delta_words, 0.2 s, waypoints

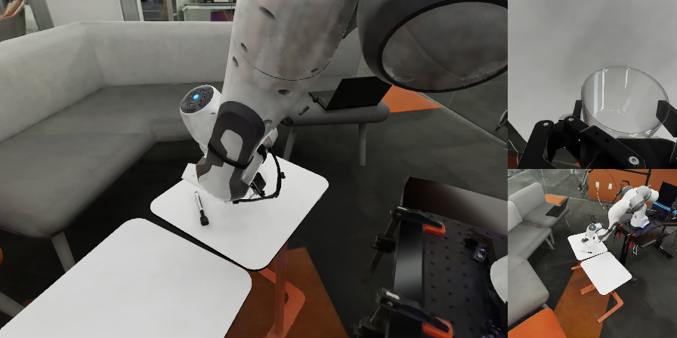R -3 535 627, 26 89 37, -81 -1 59, 88. Camera 569, 3 61 79, 100 -4 0

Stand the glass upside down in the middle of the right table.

R right 4 up 21 tipnear 12 cw 1 tipleft 9
